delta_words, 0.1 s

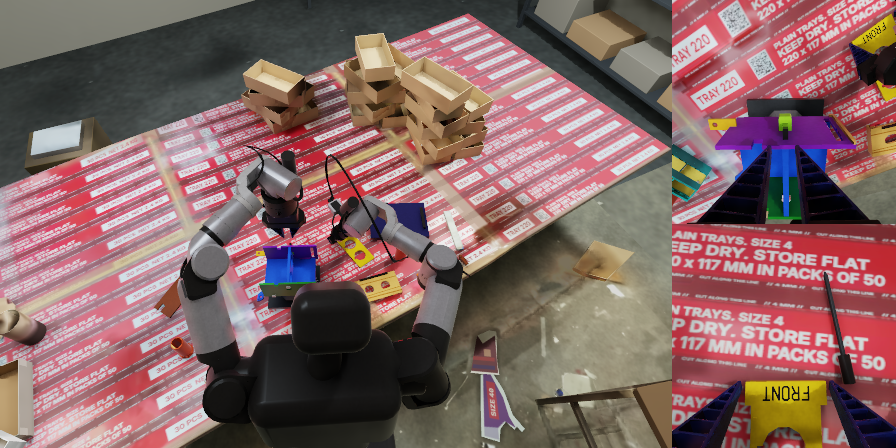R -10 1204 757, -29 87 40, 80 -1 60, 87. L -174 1011 631, -1 100 7, 100 1 3, 25. Camera 1220, -2 83 55, 100 3 0

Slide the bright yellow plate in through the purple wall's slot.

R down 3 away 1 close 1 L right 2 up 6 tipaway 0 open 1
